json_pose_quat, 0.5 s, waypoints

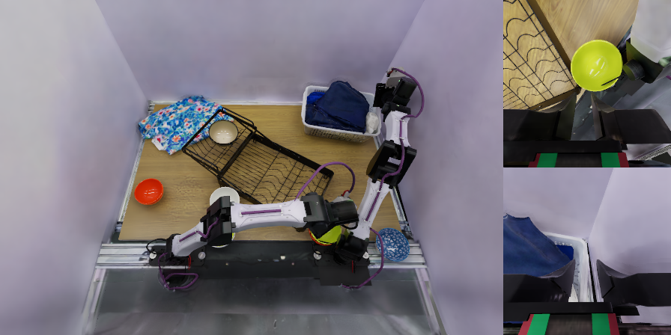R 645 -550 168, 92 -17 -37, -10 -98 20, 45. L 80 -189 121, 27 -34 -90, -84 -54 -5, 31. Camera -162 36 949, 49 -1 -87, 0 -100 1
{"right": {"position": [0.645, -0.550, 0.168], "rotation": [0.110, 0.827, 0.013, 0.552], "gripper": 0.045}, "left": {"position": [0.080, -0.189, 0.121], "rotation": [0.086, 0.852, -0.473, 0.209], "gripper": 0.031}}

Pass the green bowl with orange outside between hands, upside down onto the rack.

{"right": {"gripper": 0.046}, "left": {"position": [0.041, -0.205, 0.123], "rotation": [0.091, 0.610, -0.763, 0.193], "gripper": 0.032}}
